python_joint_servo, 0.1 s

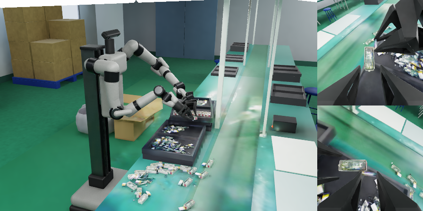R joints 3 3 -26 -126 -35 71 -27, 536 -38 194, 73 22 -65, 46 -86 23, 30. L joints -39 45 -57 -96 38 4 -18, 523 32 190, 47 -75 -46, -87 -49 -10, 41. Camera 920 -1652 875, -32 88 -34, 94 35 0
right.servo_j([0.050, 0.057, -0.458, -2.201, -0.613, 1.235, -0.463])
right.gripper.move(0.030)
left.servo_j([-0.677, 0.789, -0.997, -1.669, 0.668, 0.077, -0.321])
left.gripper.move(0.041)

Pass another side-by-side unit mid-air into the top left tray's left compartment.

right.gripper.move(0.020)
left.servo_j([-0.672, 0.743, -0.985, -1.630, 0.657, 0.083, -0.322])
left.gripper.move(0.042)
